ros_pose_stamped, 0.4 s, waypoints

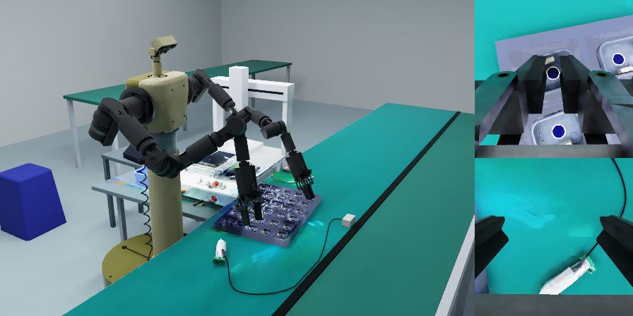R 584 -413 133, 26 -28 -92, -20 -95 23, 76. L 690 96 32, 47 -20 -86, -33 -94 4, 13. Camera 984 -1679 859, -32 88 -34, 94 34 0
right_pose: {position: {x: 0.5840, y: -0.4133, z: 0.1329}, orientation: {x: 0.977, y: -0.082, z: 0.145, w: 0.131}}
right_gripper: {position: 0.0763}
left_pose: {position: {x: 0.6904, y: 0.0961, z: 0.0316}, orientation: {x: 0.952, y: -0.155, z: 0.255, w: 0.062}}
left_gripper: {position: 0.0128}

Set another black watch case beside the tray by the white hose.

right_pose: {position: {x: 0.5841, y: -0.4134, z: 0.1330}, orientation: {x: 0.978, y: -0.082, z: 0.140, w: 0.130}}
right_gripper: {position: 0.0776}
left_pose: {position: {x: 0.6896, y: 0.0971, z: 0.0487}, orientation: {x: 0.953, y: -0.155, z: 0.253, w: 0.058}}
left_gripper: {position: 0.0280}
